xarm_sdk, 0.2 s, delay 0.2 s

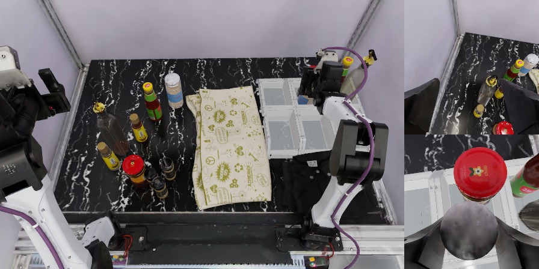R 514 -372 127, 85 -11 -52, -13 -99 1, 59. L 230 380 462, 96 21 -20, 22 -98 1, 86. Camera -177 6 953, 51 2 -86, 0 -100 -2
right.set_servo_cartesian([513.6, -372.5, 127.0, 179.4, -58.8, -6.7])
right.set_gripper_position(584)
left.set_servo_cartesian([229.7, 379.9, 462.4, 178.4, -78.4, 14.0])
left.set_gripper_position(850)

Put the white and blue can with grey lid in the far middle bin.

right.set_servo_cartesian([513.9, -372.6, 121.3, 179.6, -59.2, -6.8])
right.set_gripper_position(240)
left.set_servo_cartesian([229.8, 379.8, 462.6, 178.4, -78.4, 13.9])
